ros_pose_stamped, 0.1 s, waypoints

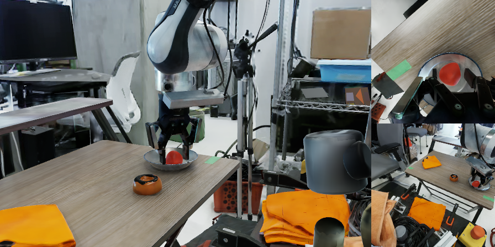R 606 -157 24, 0 0 -100, 54 84 0, 60. Camera 176 588 320, 46 -86 -23, -88 -47 0
pose: {position: {x: 0.6056, y: -0.1574, z: 0.0245}, orientation: {x: -0.280, y: -0.960, z: -0.002, w: 0.000}}
gripper: {position: 0.0596}

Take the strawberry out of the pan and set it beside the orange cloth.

pose: {position: {x: 0.6027, y: -0.1594, z: 0.0251}, orientation: {x: -0.276, y: -0.961, z: -0.002, w: 0.002}}
gripper: {position: 0.0601}
